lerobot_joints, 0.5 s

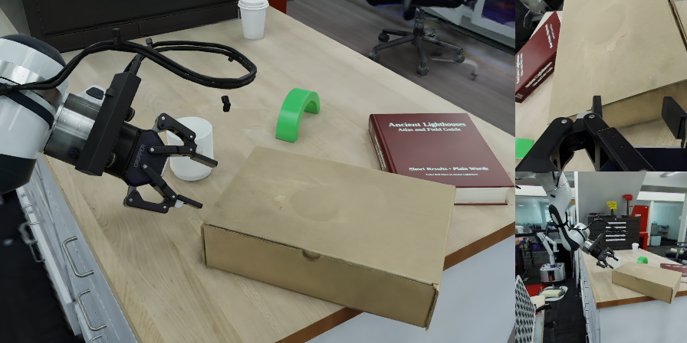R joints 31 16 4 -129 -86 124 5, 566 179 104, 68 -53 -50, -71 -34 -61, 60. Camera 196 -361 590, 54 61 -58, 75 -66 0
{"j1.pos": 30.8, "j2.pos": 15.9, "j3.pos": 3.7, "j4.pos": -129.1, "j5.pos": -86.1, "j6.pos": 124.0, "j7.pos": 4.9, "grip.pos": 69}

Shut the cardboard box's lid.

{"j1.pos": 33.9, "j2.pos": 7.6, "j3.pos": 7.0, "j4.pos": -132.1, "j5.pos": -77.9, "j6.pos": 119.4, "j7.pos": -0.9, "grip.pos": 88}
